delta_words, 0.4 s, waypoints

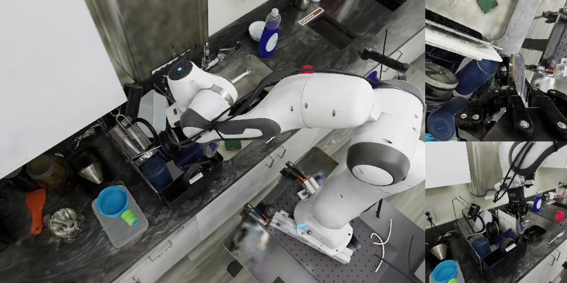R -15 939 485, 20 98 -6, 86 -20 -47, 16. Camera 1367, 0 89 45, 100 0 0

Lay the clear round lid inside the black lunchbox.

R right 63 up 25 away 71 tipaway 13 cw 21 tipright 4 close 16
